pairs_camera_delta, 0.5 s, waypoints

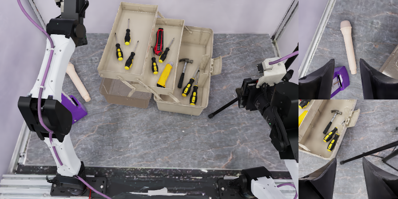R 299 -35 766, -14 -63 76, 99 -15 6, 46. L -287 -212 913, -40 -22 89, 91 -25 34, 40. Camera 962, -3 -50 -87

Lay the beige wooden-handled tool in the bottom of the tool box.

R: position x=+0 y=+0 z=+0 rotation rx=+0.1 ry=+0.0 rz=-0.1 grip=-1 | L: position x=-47 y=+63 z=+159 rotation rx=-0.6 ry=-7.4 rz=-5.2 grip=-1
